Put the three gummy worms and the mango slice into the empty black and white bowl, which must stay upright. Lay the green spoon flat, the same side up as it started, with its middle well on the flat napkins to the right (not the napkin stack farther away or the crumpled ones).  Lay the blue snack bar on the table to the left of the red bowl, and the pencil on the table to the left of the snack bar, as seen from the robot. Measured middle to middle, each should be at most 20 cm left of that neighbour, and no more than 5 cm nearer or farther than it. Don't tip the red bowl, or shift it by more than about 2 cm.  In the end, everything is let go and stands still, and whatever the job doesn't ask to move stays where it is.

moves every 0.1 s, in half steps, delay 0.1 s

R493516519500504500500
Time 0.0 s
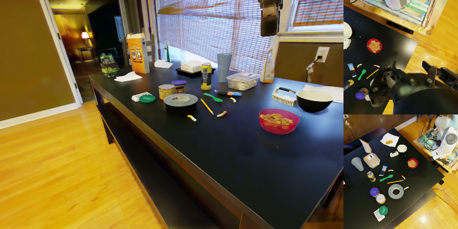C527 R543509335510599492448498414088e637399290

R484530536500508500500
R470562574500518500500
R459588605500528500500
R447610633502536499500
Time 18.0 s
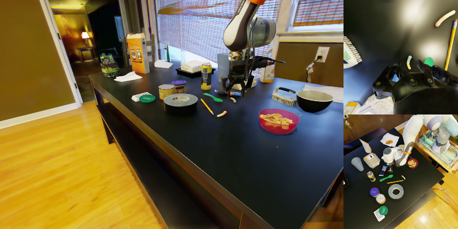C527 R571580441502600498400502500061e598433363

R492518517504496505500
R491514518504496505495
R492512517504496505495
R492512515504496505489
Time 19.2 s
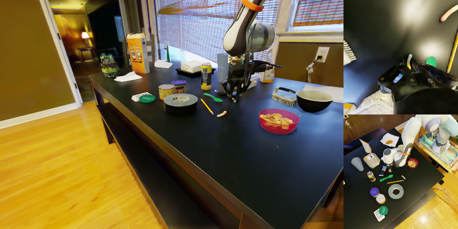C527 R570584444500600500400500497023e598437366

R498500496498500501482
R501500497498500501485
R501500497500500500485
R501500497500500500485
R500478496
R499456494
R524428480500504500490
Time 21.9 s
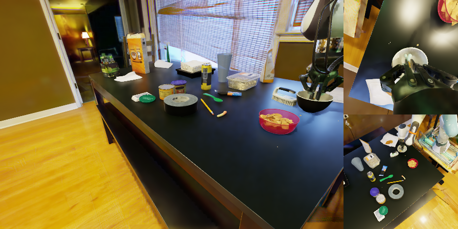C527 R634573407500600499409501541015e623412349

R503510505
R502502504
hold
hold
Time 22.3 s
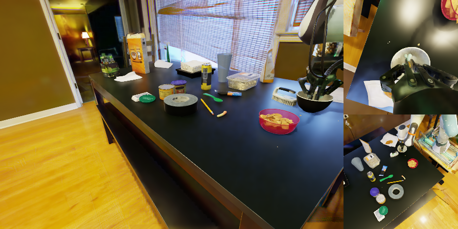C527 R634576408500600499409501541015e623414352

hold
hold
hold
hold
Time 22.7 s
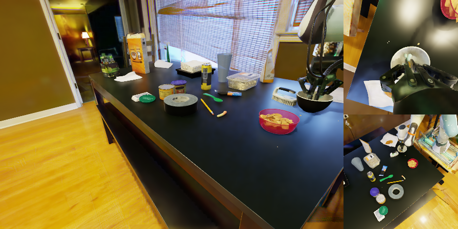C527 R634576408500600500409500542015e623414352

hold
hold
R501498497500500500520
R501498497500500500520
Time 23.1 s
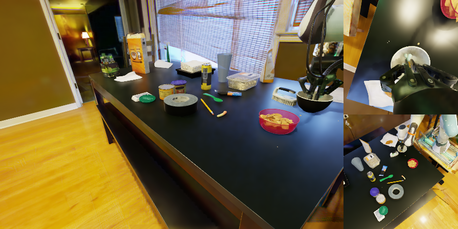C527 R635576408500600500409500542015e623414352

R501476497500500500520
R501456497500500500511
R493414503500494500500
R483376506498488501500
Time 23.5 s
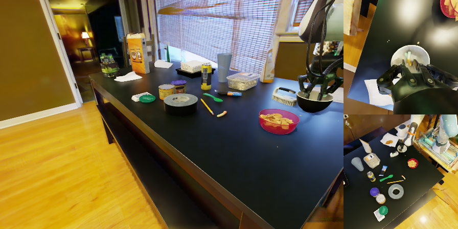C527 R635574409500600501409500542035e623413350

R456366519498470501500
R433368531498456501500
R405408551497430499500
R389446574496410497500
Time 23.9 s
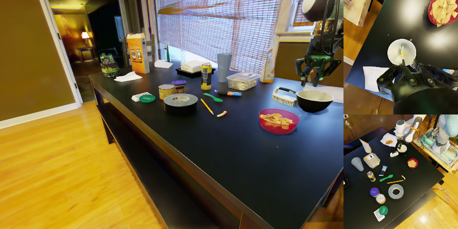C527 R629558415499600503403498526035e622406339

R381492591496392495519
R380526603495380494519
R384554610494374492529
R387572617494374492520
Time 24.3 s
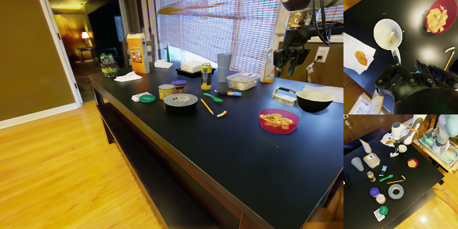C527 R609552426497600504404498473050e619408340

R387578621494380492511
R388580628494386492500
R388576628496406491500
R387574630497422493500
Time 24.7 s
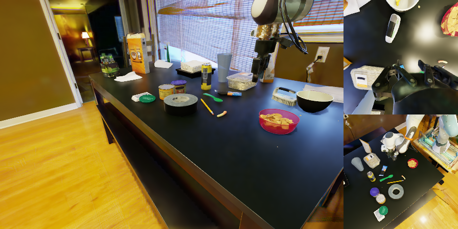C527 R590561441496600502436499423066e613418355

R399568618497448493500
R411562608497466493500
R434552590498480490500
R449542575498486490500
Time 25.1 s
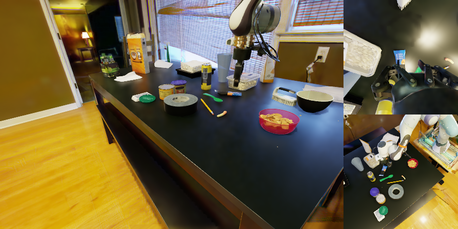C527 R574569456495600501459499409066e608432366

R471530551498490490500
R487518535498492490500
R501512522498494490500
R506506513498496490500
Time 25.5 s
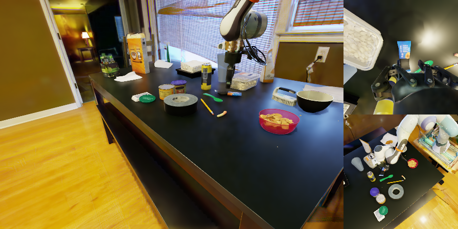C527 R568573462495600501462499408066e605440371

R507504510498496492500
R508504507498498492500
R505506506498498492500
R504506505499500494500
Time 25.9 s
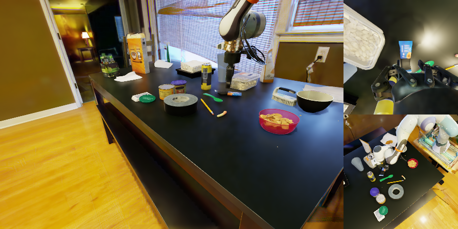C527 R568573463497600500464499407066e605441371

R502504504
hold
hold
hold
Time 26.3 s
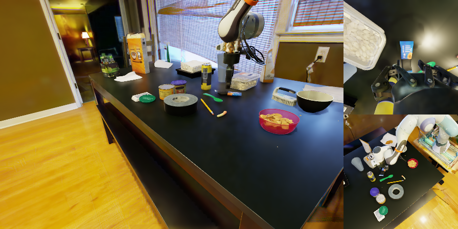C527 R568574464499600499464499407066e604443372

hold
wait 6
R504518498500496500500
R505540502500492500500
R505554502500492500500
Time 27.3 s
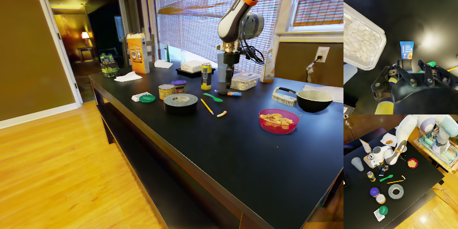C527 R569574464500600500464500407066e604443372

R504564505501490502500
R501556511504492503500
R499544516504494503500
R497528517504494505500
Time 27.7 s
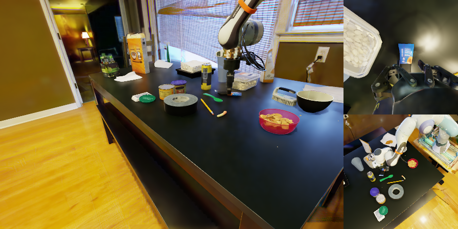C527 R570581462501600498465498406066e603446373

R496516520506494504500
R495510518506494504500
R496508515504496505500
R496508515504496503500
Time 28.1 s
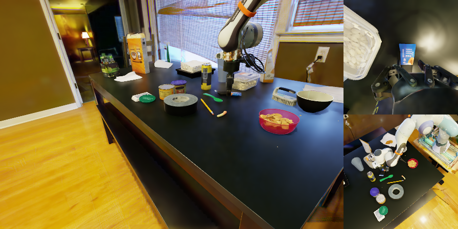C527 R570583462501600498466499406066e603448374

R496510515504496503500
R495510513
R495508509
R496504506
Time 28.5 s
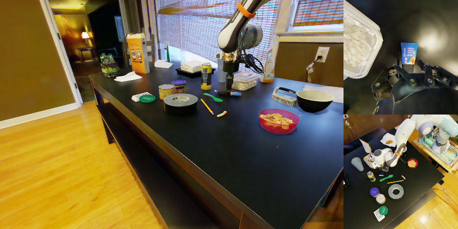C527 R569584464500600499467500406066e603449374

R497502504
hold
R496500502
R496500500501500502460
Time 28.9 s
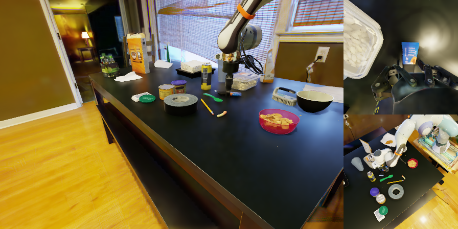C527 R569584464500600500467500406066e603450375

R496500500501500502460
R497500499501500502460
R496500497498500501460
R498500496498500501460
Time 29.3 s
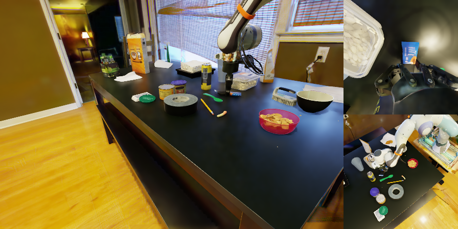C527 R569584465500600500467500405045e603450375

R498502496498500501460
R498500496498500501460
R498500496
hold
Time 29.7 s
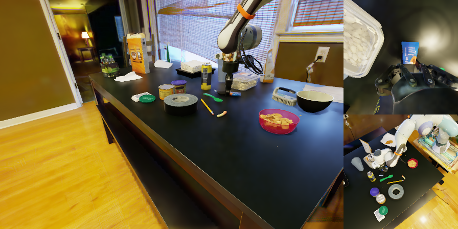C527 R569584465500600500467500405044e603450375

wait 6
R501478497
R500454496
R498418472
R496386449
R493380395500506500490
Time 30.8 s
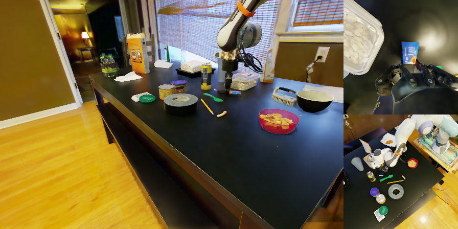C527 R567581464499600500468500405044e603447373

R491386345499514498490
R492414303499528498490
R489436282502540499490
R491456274504552500490
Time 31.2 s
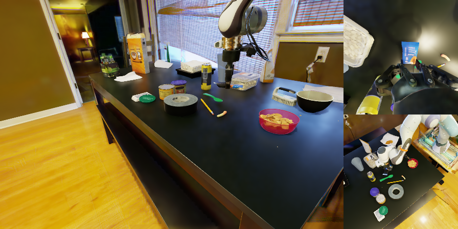C527 R563568448500600498463498407044e603432364

R499466275504560500490
R503468280504564500490
R504466286504566500490
R502466292507564501490
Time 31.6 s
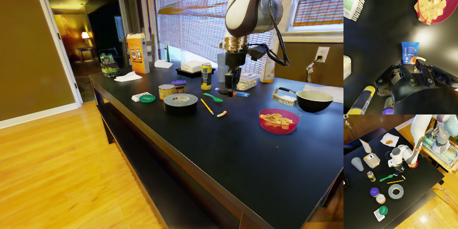C527 R558567417501600497441498419044e601419350

R501466294507560501490
R500474297508548503490
R501480299506538504490
R503498318506522504490
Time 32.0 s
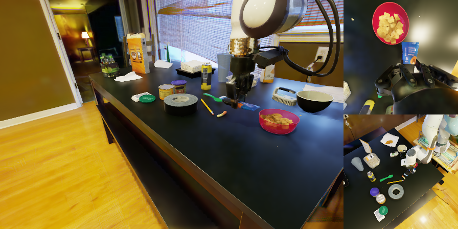C527 R555567388502600498423500436044e599411337

R504512335506510504490
R506530376506500504490
R508542408506496504490
R508548446504496505490
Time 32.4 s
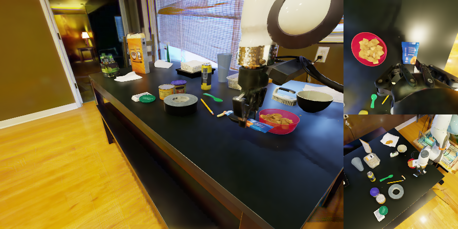C527 R553571363501600498422500438044e596409330

R509554472
R508550489
R505544497504504503490
R501532502504504503490
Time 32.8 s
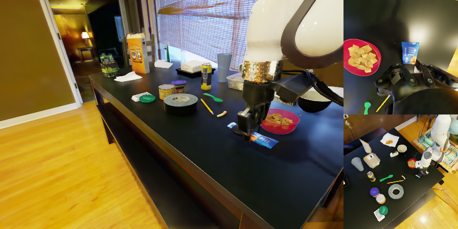C527 R554578358501600498423499436044e591412332

R496524506505504502490
R497514508505504502490
R497506508505504502490
R498500510505504502490
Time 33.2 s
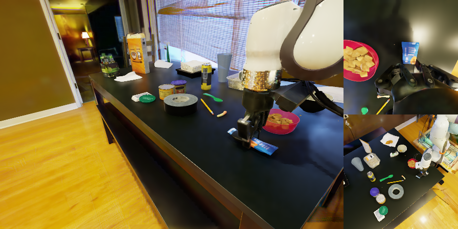C527 R554583357501600498424499436044e587416335

R500496509506504504490
R500494509506504504490
R502494508505504502490
R504494505
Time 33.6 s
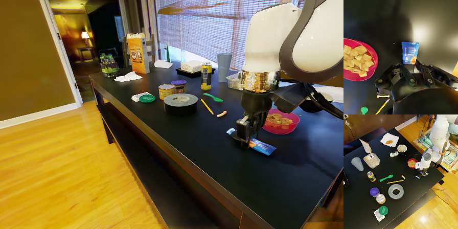C527 R554583358500600499423500436044e586416335

R504496500
R504496498
R505496496
R505496496
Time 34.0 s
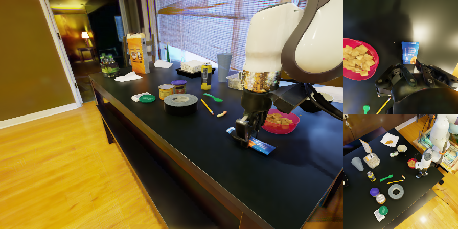C527 R554583358500600500422500437044e586416334

R504496498
R502496499
R500494500
R500494500
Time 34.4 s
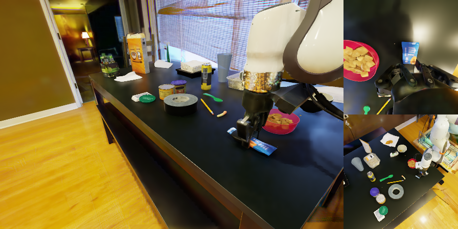C527 R554583358500600500422500437044e586416334

R500494500
R500496500
hold
hold
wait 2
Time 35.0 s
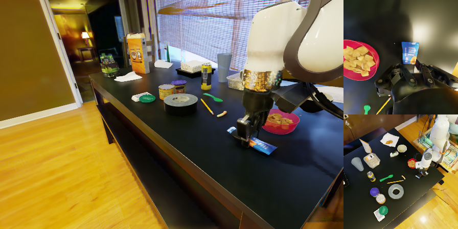C527 R554582358500600501422500437044e586416334

hold
R500500500498500501520
R500498500498500501520
R500476500498500501520
R500454500498500501513
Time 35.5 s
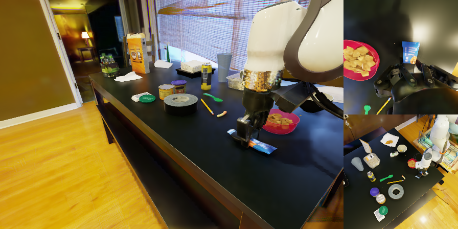C527 R554582358500600501422500437055e587415334

R494426520500506500505
R490404540500512500500
R477408584500528500491
R466420622497544499491
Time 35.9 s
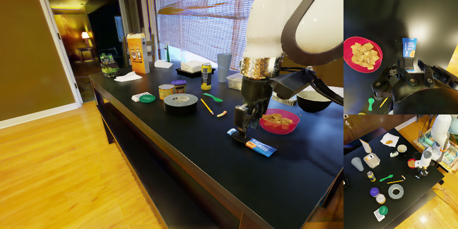C527 R553574362499600501420500439064e593410331

R453452654497556499462
R443482675496564500470
R437512677496560500471
R433536677493556499481
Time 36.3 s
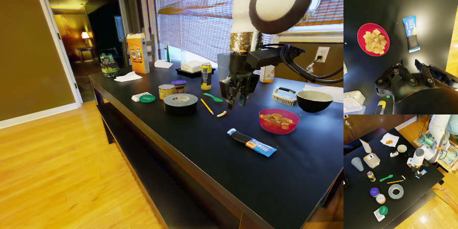C527 R548562384499600503408500461041e599408331

R434552661493544499490
R436558647493532499500
R444556617495522498500
R452550591493516499500
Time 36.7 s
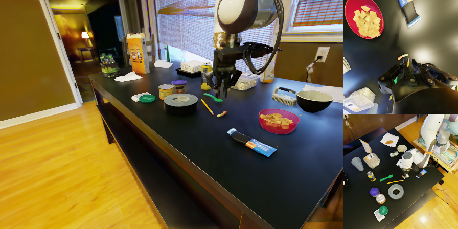C527 R542563407499600503402499481026e593415340

R462542555493510499500
R470536530494508501500
R477530513494506501500
R480526505494506501500
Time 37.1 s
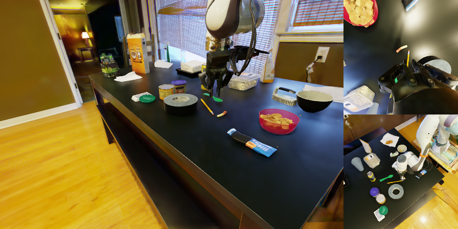C527 R539566416500600502401500484026e589421345

R483524501494504501500
R483524501494504501500
R485522501
R487518500
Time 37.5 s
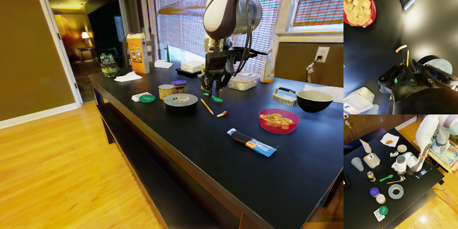C527 R538567416500600501401500486026e588422346

R491510500
R495504498
hold
R502494499
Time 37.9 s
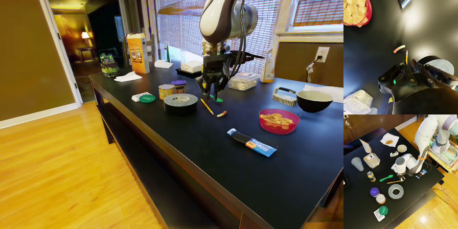C527 R536569416500600500401500487026e587424347

R504494498
R504494498
R504494498
R504494498
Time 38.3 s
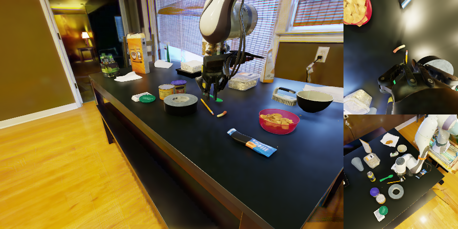C527 R536569416500600500401499486026e587424347

R504494498
R504494498
R504494498
R504496498
R505498497
R505500497
R505500497
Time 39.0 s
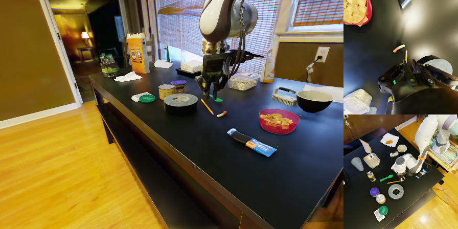C527 R536569416499600500401499486026e587424347

R505500497
R504500498
hold
hold
hold
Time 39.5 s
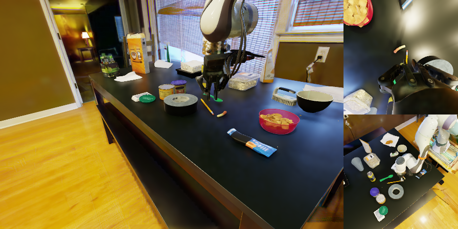C527 R537569416500600499401500486026e587424347

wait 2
R498522501
R497542504502498499500
R495560504
R493576508503496501500
R489576510
R485570511
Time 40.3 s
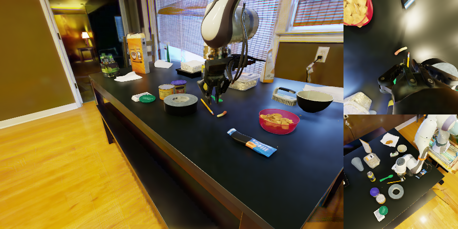C527 R538574415501600499401501485026e586426348

R482554513
R479540516
R477530517
R477526517
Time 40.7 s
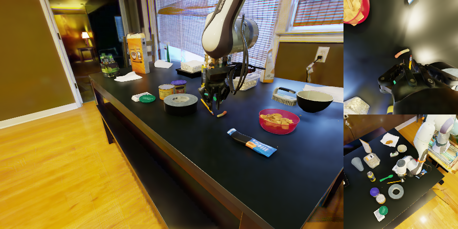C527 R539580414501600499401501484026e584429350

R479524516
R479524516
R481524516
R480524514
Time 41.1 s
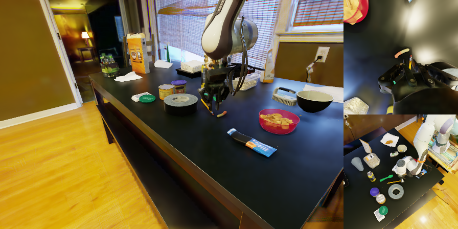C527 R539580414501600499401501484026e584430351

R480522514
R480522514
R480522514
R480522514
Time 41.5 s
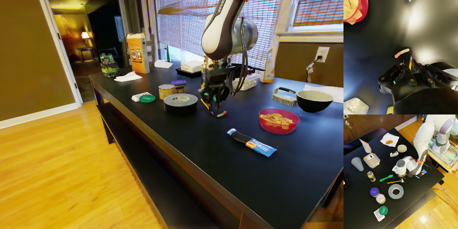C527 R539581415501600499401501484026e583430351

R482522513
R487516510
R494510505
R497504504
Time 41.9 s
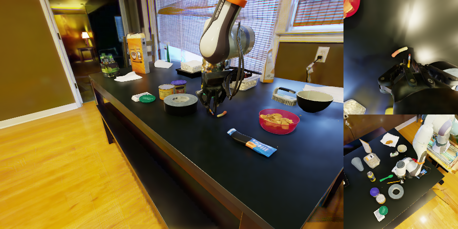C527 R537583416500600500401500484026e582433353

hold
hold
R503502496500500500474
R503502496500500500474
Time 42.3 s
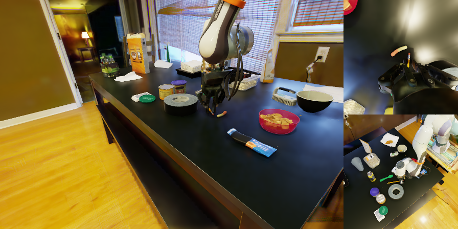C527 R536584417499600500401499484025e582433353

R503502496500500500477
R504498494500500500486
R502496495500500500494
R502496495500500500494
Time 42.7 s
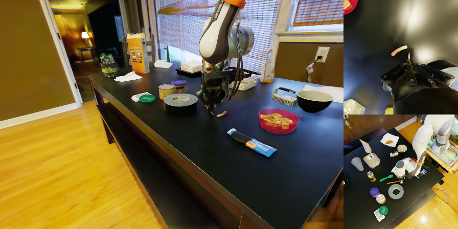C527 R536584417499600500401499484006e582433353

R502496495500500500494
R502498495
R504498494
R504498494
R504498494
R504498494
R504496494
R504496494
R504496494
R504498494
R504498494
